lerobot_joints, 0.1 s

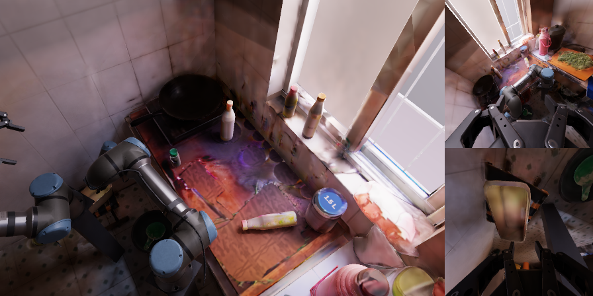R joints -17 -170 -65 -35 128 77, 189 434 -282, -57 17 -81, -10 -99 -13, 50. L joints -130 -34 -88 -102 86 25, -9 91 634, 50 -54 -68, -85 -47 -25, 88. Camera -153 -593 1291, 49 28 -82, 49 -87 0
{"right_j1.pos": -16.8, "right_j2.pos": -169.6, "right_j3.pos": -65.1, "right_j4.pos": -34.8, "right_j5.pos": 127.8, "right_j6.pos": 76.7, "right_grip.pos": 57, "left_j1.pos": -130.3, "left_j2.pos": -34.1, "left_j3.pos": -88.0, "left_j4.pos": -102.0, "left_j5.pos": 86.2, "left_j6.pos": 24.6, "left_grip.pos": 100}

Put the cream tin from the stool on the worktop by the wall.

{"right_j1.pos": -16.9, "right_j2.pos": -171.1, "right_j3.pos": -64.5, "right_j4.pos": -33.6, "right_j5.pos": 128.3, "right_j6.pos": 77.3, "right_grip.pos": 57, "left_j1.pos": -130.3, "left_j2.pos": -34.1, "left_j3.pos": -88.0, "left_j4.pos": -102.0, "left_j5.pos": 86.2, "left_j6.pos": 24.6, "left_grip.pos": 100}
